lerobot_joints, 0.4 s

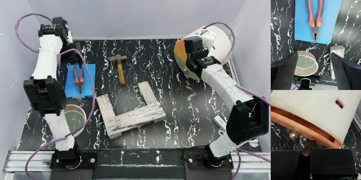R joints 18 91 74 -24 39 27, 432 -261 216, 76 -42 -49, -47 -88 3, 0. L joints 4 114 116 -77 -3 -8, 399 336 186, 27 7 -96, 24 -97 -1, 72. Camera -172 33 944, 50 0 -86, 1 -100 0
{"right_j1.pos": 18.0, "right_j2.pos": 91.3, "right_j3.pos": 74.2, "right_j4.pos": -23.7, "right_j5.pos": 39.3, "right_j6.pos": 27.0, "right_grip.pos": 0, "left_j1.pos": 3.7, "left_j2.pos": 114.2, "left_j3.pos": 116.0, "left_j4.pos": -76.6, "left_j5.pos": -3.2, "left_j6.pos": -8.0, "left_grip.pos": 78}

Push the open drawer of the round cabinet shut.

{"right_j1.pos": 17.2, "right_j2.pos": 92.2, "right_j3.pos": 75.6, "right_j4.pos": -21.0, "right_j5.pos": 40.0, "right_j6.pos": 25.7, "right_grip.pos": 0, "left_j1.pos": 3.7, "left_j2.pos": 114.2, "left_j3.pos": 116.0, "left_j4.pos": -76.6, "left_j5.pos": -3.2, "left_j6.pos": -8.0, "left_grip.pos": 78}
